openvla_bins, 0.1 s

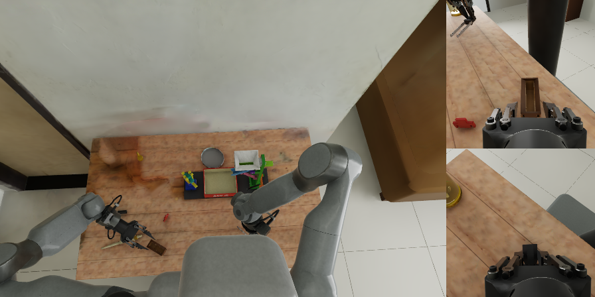R 153 391 1172, 24 63 74, -70 64 -31, 25. L -300 389 1164, 68 61 41, -47 79 -38, 46. Camera 1272, 0 -44 -90

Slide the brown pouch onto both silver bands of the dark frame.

128 128 128 128 128 128 0 129 129 129 128 128 128 130
